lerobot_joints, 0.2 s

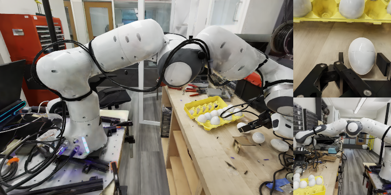R joints -12 68 14 -52 22 106 53, 738 75 28, -15 57 -81, 93 37 9, 59. Camera 220 -484 467, 3 90 -44, 100 -3 2
{"j1.pos": -12.0, "j2.pos": 68.4, "j3.pos": 14.2, "j4.pos": -51.6, "j5.pos": 21.8, "j6.pos": 105.5, "j7.pos": 52.5, "grip.pos": 67}

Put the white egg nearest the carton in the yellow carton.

{"j1.pos": -11.8, "j2.pos": 69.1, "j3.pos": 14.1, "j4.pos": -50.3, "j5.pos": 21.6, "j6.pos": 105.2, "j7.pos": 52.7, "grip.pos": 67}
